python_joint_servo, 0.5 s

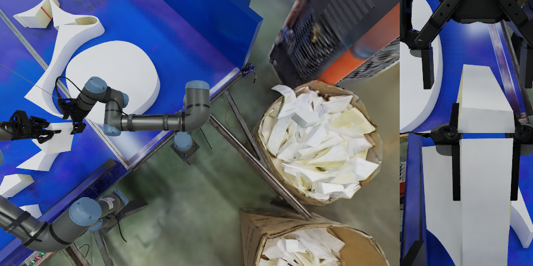R joints -41 -76 -102 -41 115 -20, 368 41 532, 15 81 -56, 98 -17 0, 87. L joints -89 -85 -64 -128 56 102, 374 76 567, -10 -56 -83, -98 18 0, 31. Camera -279 -241 1481, 18 -17 -97, -68 -73 0
right.servo_j([-0.716, -1.320, -1.781, -0.712, 2.015, -0.344])
right.gripper.move(0.087)
left.servo_j([-1.553, -1.483, -1.122, -2.237, 0.981, 1.786])
left.gripper.move(0.031)

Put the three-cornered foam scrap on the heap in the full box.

right.servo_j([-0.691, -1.347, -1.789, -0.677, 1.997, -0.325])
right.gripper.move(0.048)
left.gripper.move(0.000)
